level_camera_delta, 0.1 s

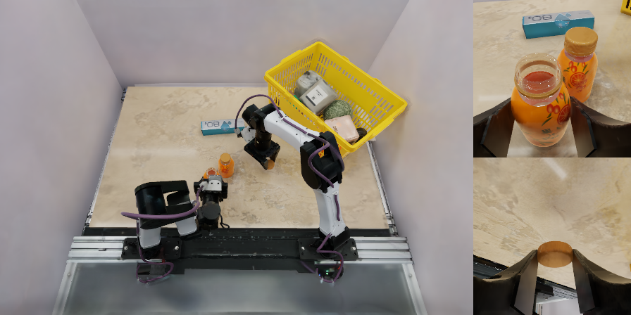R 124 896 472, 2 100 -7, 69 3 73, 38. L -90 889 398, -2 6 100, 100 6 1, 62. Camera 972, 0 88 48, 100 0 0

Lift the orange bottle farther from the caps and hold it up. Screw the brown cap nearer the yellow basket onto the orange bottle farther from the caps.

R487464492505501501486 L533496484501508496475
